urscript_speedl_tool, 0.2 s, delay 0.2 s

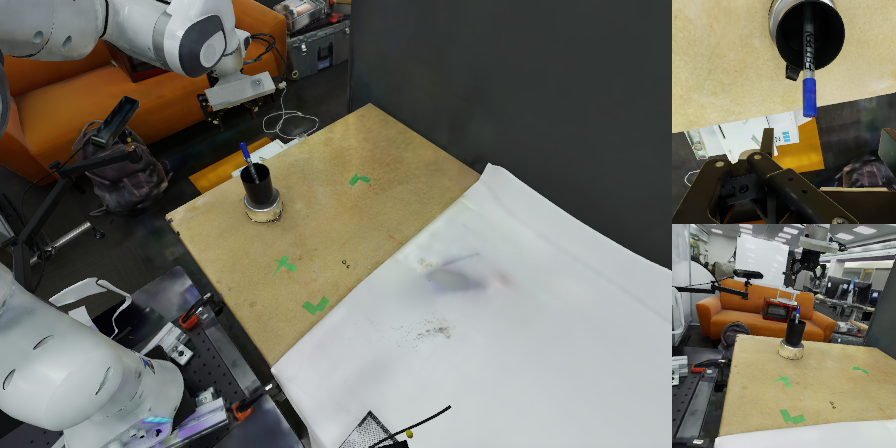R -248 537 695, -8 98 15, -88 0 -47, 78. Camera 848, 0 82 58, 100 0 0

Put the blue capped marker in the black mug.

speedl(in_tool([0.000, 0.000, 0.000, 0.00, 0.00, 0.00]), a=5)
rq_move(1)
